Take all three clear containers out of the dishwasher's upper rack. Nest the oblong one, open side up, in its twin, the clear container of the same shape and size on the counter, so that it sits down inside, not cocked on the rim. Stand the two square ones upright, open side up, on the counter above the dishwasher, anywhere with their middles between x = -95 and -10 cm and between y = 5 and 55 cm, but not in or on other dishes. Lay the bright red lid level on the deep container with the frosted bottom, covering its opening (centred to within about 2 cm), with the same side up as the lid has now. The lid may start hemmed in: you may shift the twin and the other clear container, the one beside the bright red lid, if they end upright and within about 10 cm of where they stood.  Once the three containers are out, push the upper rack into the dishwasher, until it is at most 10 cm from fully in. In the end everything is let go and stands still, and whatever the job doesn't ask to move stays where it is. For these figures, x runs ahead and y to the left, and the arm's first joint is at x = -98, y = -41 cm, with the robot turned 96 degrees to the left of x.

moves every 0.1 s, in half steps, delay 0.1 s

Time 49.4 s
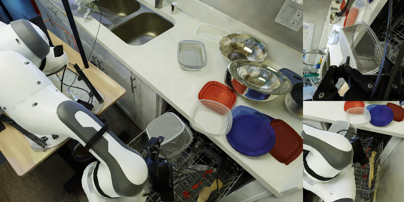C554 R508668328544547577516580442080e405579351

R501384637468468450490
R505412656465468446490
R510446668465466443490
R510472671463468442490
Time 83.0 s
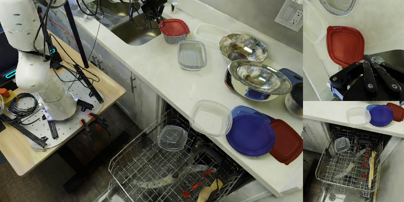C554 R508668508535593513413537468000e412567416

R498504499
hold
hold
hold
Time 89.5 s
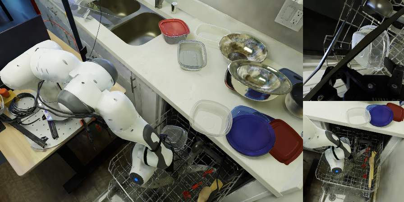C554 R519766368544556570503577437087e447623355

R503504502
hold
R500496500
R498496499
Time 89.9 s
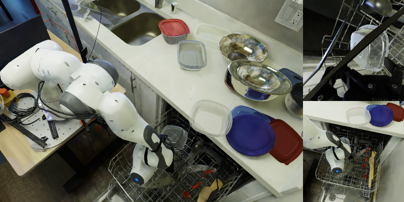C554 R520768369543556570503577436087e447625355

R497496501
R496496500
R496496500
R496496500
R496496500
R497496501
R502506497501504498500
R507516493504510498500
R510530492504512498500
R512542491507514497500
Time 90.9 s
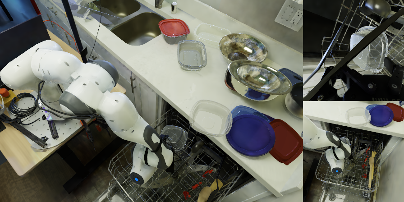C554 R521768368546556569500578437087e447626355

R515552495505510496500
R520556498503506495500
R522552499501504494500
R522546502
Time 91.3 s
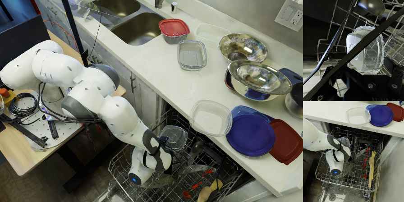C554 R521773368548555568497579438087e447630354

R521540501
R519536500
R520532503
R520530505
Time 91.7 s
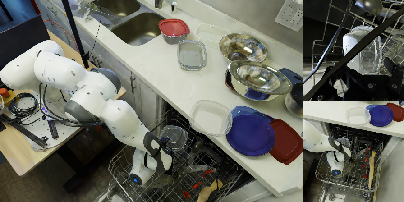C554 R523778368549555568497579439087e448635354

R520526510
R519524514
R520522517
R519522519
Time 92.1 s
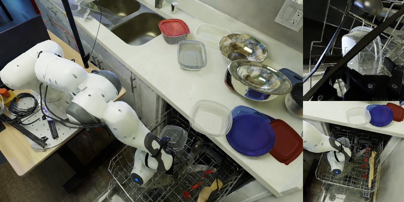C554 R524779370550554568497579439087e448637354

R519522519
R519522519
R519522519
R519520523
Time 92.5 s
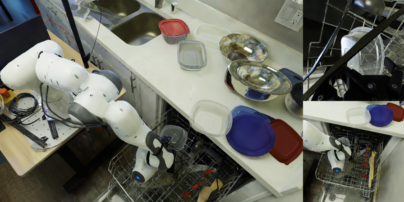C554 R526781371550555567497579438087e449638355

R521520527
R522520532
R518520525
R512518515
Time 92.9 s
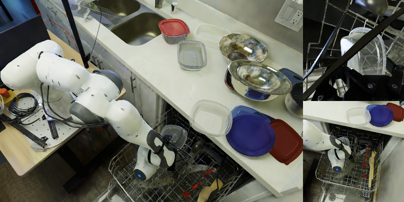C554 R527782374550554568497579439087e450639356

R510514506
R508512502
R506510501
R503508502
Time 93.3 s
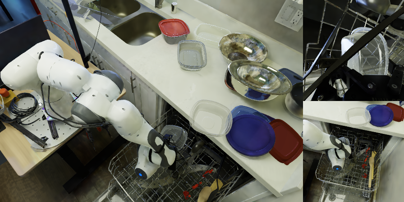C554 R528783375550554568498579439087e450641357

R502504501
hold
hold
R501496498
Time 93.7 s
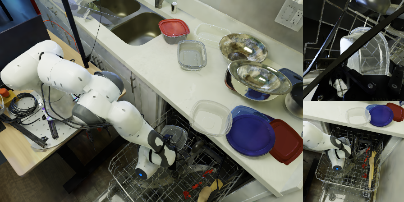C554 R529784376550554568499579438087e450642357

R498496499
hold
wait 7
R499498502502500501460
R499498502502500501460
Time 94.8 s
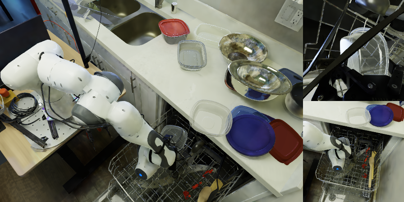C554 R529784375550554568499579438086e450642357

R498498503502498501460
R498498503502498501460
R500498504502498501460
R500498504502498501460
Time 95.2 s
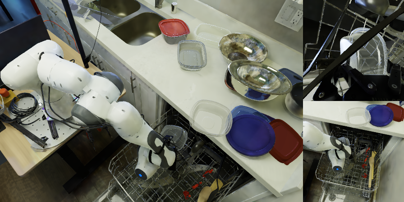C554 R529784375551554568499579439079e450642357

R499488506
R499478506504498498490
R499468506507498497490
R500460507508498495490
R500456507508498495460
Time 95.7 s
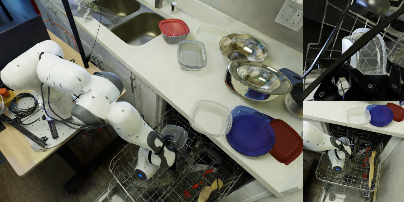C554 R529782375551551569500580440073e449641356

R500452507509498494460
R500446507510498492460
R499442506512498491460
R495440504512498491460
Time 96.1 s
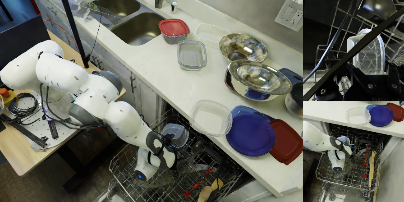C554 R531775377553546572503583445066e448639355

R493440500512498491460
R491436495512498488460
R491432492512498488490
R491426488512498488490
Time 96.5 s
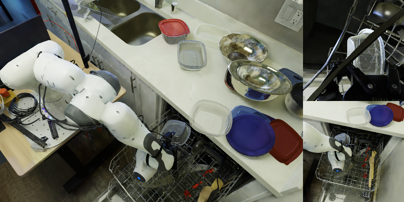C554 R531767377556537574507587451066e446635352

R490420482513498489490
R490418482513498489490
R490420482513498489490
R488434485510496492490
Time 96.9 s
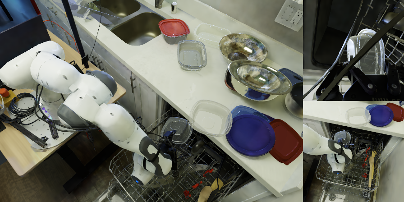C554 R532757375558528576512590458066e444632349

R488448488508496495490
R490466494
R489482498
R490490501
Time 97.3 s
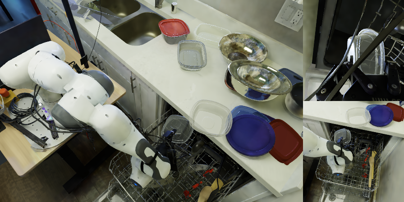C554 R532750373559523578516591461065e442629347

R490494501
R491494499
R490494496
R493494496
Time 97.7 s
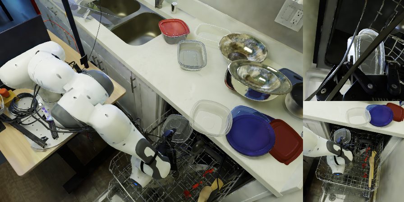C554 R531750374558523578516591462065e442629347

R496496495
R497498498
hold
hold
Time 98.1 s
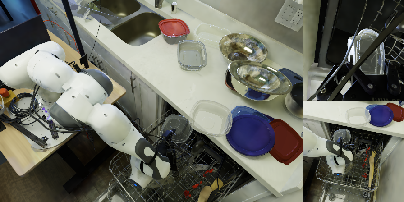C554 R530749373557523579515591462065e441628347

hold
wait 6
R490494482
R479488466
R452470433
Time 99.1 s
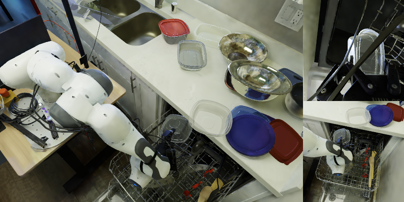C554 R530749373557523579515591462065e441627346

R428456407
R400432384495496492490
R382416371489492484490
R374392388477484472490
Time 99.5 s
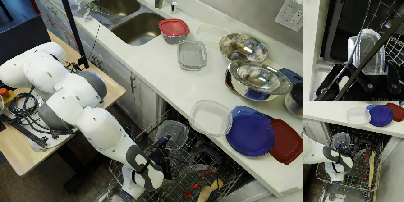C554 R518743356557524579518590460065e434621342

R374376411469476462490
R388358464463470454490
R404346507460468447490
R418340541457464443490
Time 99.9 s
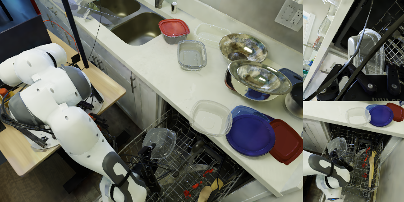C554 R501725344552525582541576450065e425607340

R423340556457464441490
R424342559458462439490
R423344556457464436490
R427348558459464433490
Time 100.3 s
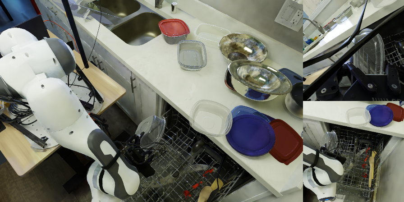C554 R491702351543529586570549448065e417588349

R430352560461464429490
R440358571462462428490
R450364582463462426490
R464374597464462424490
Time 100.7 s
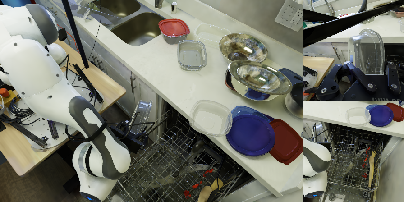C554 R482682360536531588591511459065e408573363

R474382608467460424490
R486396623467460424490
R498408630470460423490
R513424639471462421490
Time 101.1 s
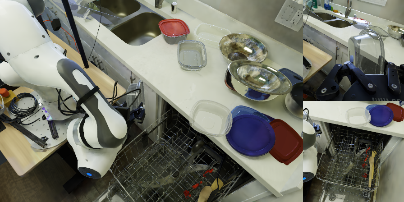C554 R479668377528533590594472481065e399564378

R527432643475464419490
R541446647479466419490
R549458645480468417490
R558466646482468419490
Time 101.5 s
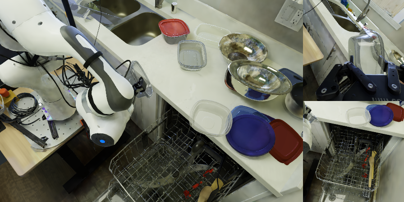C554 R482660400521534592578438505065e394560390

R562468648484468420490
R565466650487470422490
R567464654489472423490
R568460661492472425490
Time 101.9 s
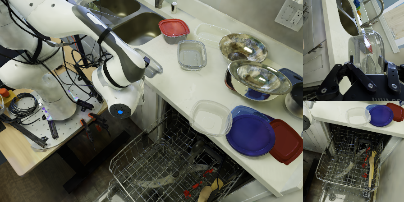C554 R488658424515534593548415523065e393560397

R565458669493474428490
R549460669496478437490
R535462665498482445490
R529504625500490462490
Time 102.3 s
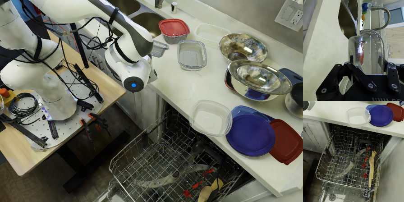C554 R492656447512533594520407530065e393560401

R526546588501498475490
R526570549505502484490
R531580526509504489490
R536568515510504492490
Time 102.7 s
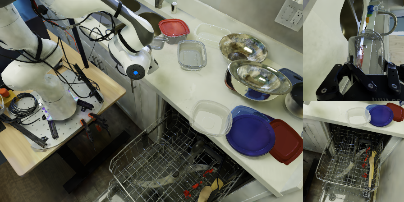C554 R491666461511535593509407535065e397560402

R538554511510504492490
R538540514510504492490
R541530513508504491490
R543522514507504493490
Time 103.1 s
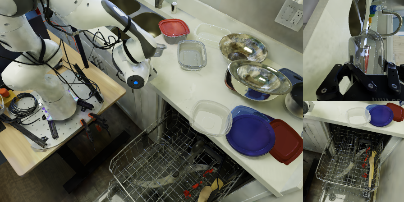C554 R491676460511534594509406533065e406563397

R543520514505504491490
R543508514505504491490
R541498513505504491490
R541490513505506491490
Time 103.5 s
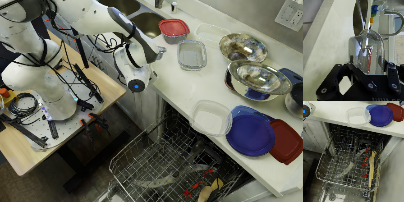C554 R491680461510534594509406533064e410564395

R539486512505506491490
R531488510504504493490
R520494505
R511498502
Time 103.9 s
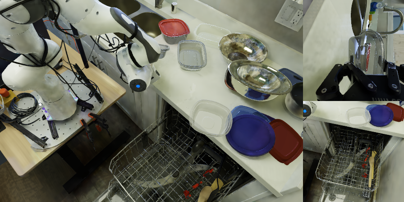C554 R495679462513532594506405531064e411565395

R504502498
R499502497
hold
hold
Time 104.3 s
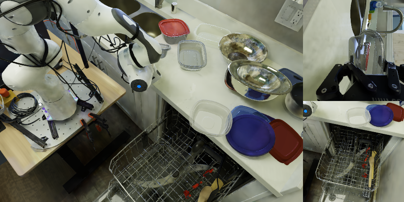C554 R496679462514531594506405530064e412565394

hold
hold
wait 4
R497498501500500500514
R497498501500500500513
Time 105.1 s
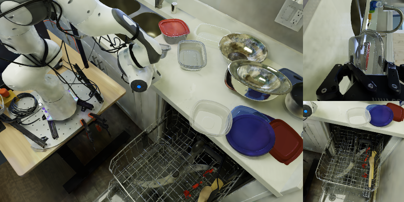C554 R496679462514531594506405530064e412565394

R497498501500500500513
R498498499500500500507
R498502503493500500500
R499508506487500502500
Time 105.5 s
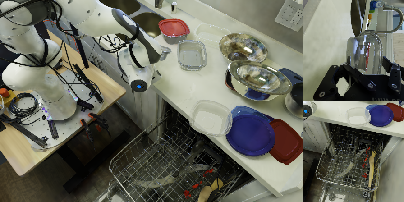C554 R496679462514531594506405530077e412565395

R499520506479500504500
R495528504475500503500
R494534501472498504500
R493538500471498506500
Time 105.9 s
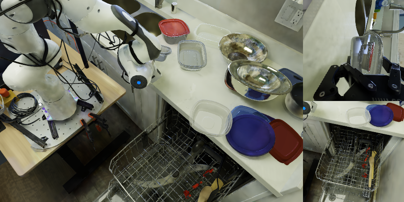C554 R497682463515538591506408538076e411565396

R491542499471496506500
R491542499472496507500
R488532481478496505500
R488522462482498506500
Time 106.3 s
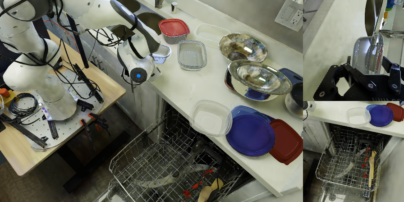C554 R496687463514549586506413549076e411565398

R486508442488498504500
R484498427492498505500
R482470419495498504500
R477440418497498505500
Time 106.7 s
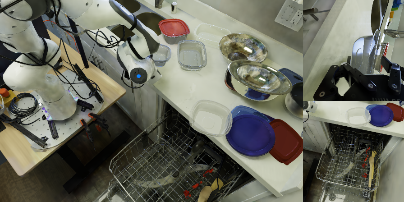C554 R497689456514553583507415553076e409564398

R478424398499502509460
R479418374497506512460
R475434346499522528460
R469450329503536542465
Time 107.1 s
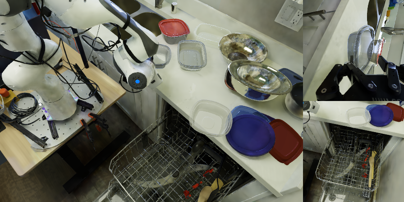C554 R497677438516553583512415552056e401561397

R462474324509548555474
R457492328512556561483
R457504337516560566492
R459508346518564570500
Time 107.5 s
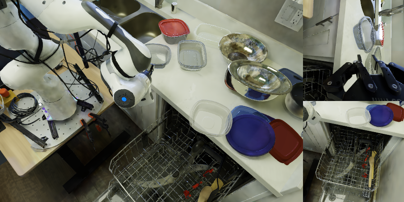C554 R495673414525554581542419541029e395560396

R459508353522566572500
R460508358523568573500
R459512364526568572500
R458516366528570573500
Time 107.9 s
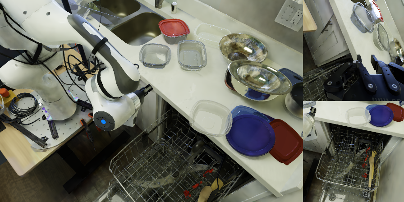C554 R492673390536555575577436510029e393560393

R456520370531572573500
R456526370532572571500
R455534371533574572500
R455544371534574570500
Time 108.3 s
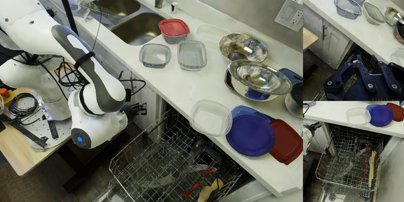C554 R487675370546557568589466468029e391560390

R455554371536574571500
R455560371537576570500
R451566374538576568500
R448572374539576566500
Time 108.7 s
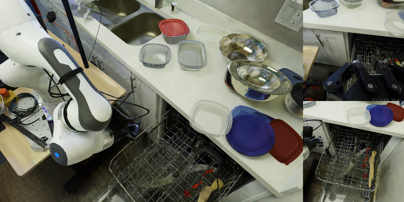C554 R480679351553561559573502431029e392560386

R443576376540576565500
R440580376541576563500
R437584377542576561500
R435588376543576559500
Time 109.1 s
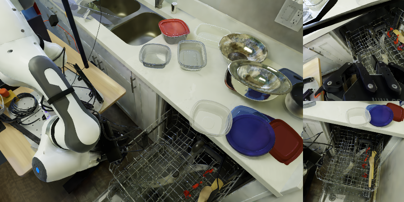C554 R473688334557566548534535413029e394562379

R433592372543576557500
R430596370541576556500
R427604366540574553500
R425612365540572550500
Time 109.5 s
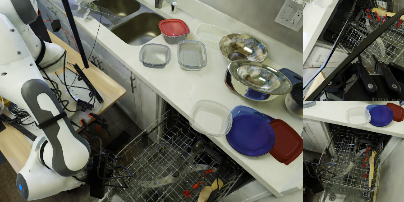C554 R462700313557573537480557420029e398567368

R436636383537564544500
R444658400534556540500
R465678431527538528500
R483690455519524519500
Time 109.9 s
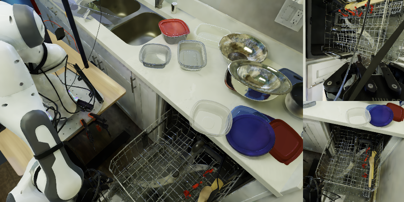C554 R452716298554578532447561441029e403576355

R497680475512514512500
R506664487507506507500
R522636499
R532612505
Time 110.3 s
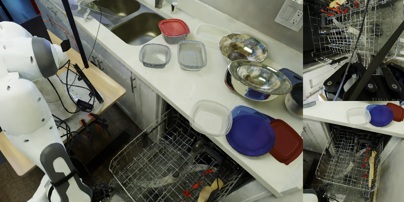C554 R452737297552579533441561447029e410587344

R534586506
R531568507
R518548504
R511534502
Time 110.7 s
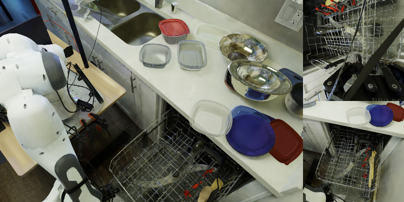C554 R456747298552579533441561447029e413595340

R504526500
R503522499
R502522501
R501520503
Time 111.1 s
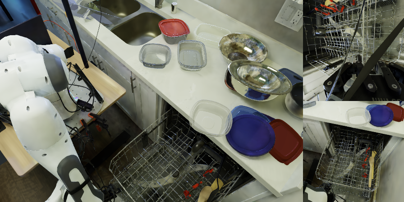C554 R457749298552579533441561447029e414596339

R499516502
R498508499
hold
R499496497
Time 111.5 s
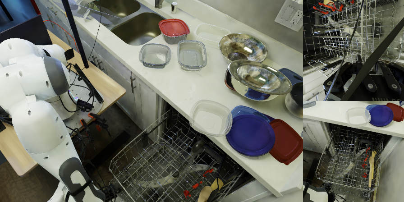C554 R457751298552579533441561447029e414598338

R500494500
R501496503
R501496503
R501496503
R499496502
R499496502
R499496502
R499496502
R506506509
R514518516
R520528521
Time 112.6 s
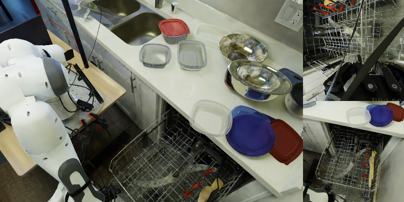C554 R458751298552579533441561447029e414598337

R522540525
R522548525
R521552523
R518548516
